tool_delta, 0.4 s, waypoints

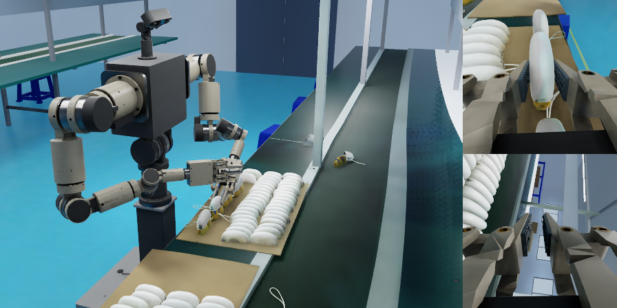R 22 665 1663, 93 6 37, 0 -99 15, 13. L -49 806 1703, -30 55 -78, -94 -2 35, 27. Camera 861, 0 34 94, 100 0 0

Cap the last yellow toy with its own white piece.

R500500500500500500501 L494501504500500500525
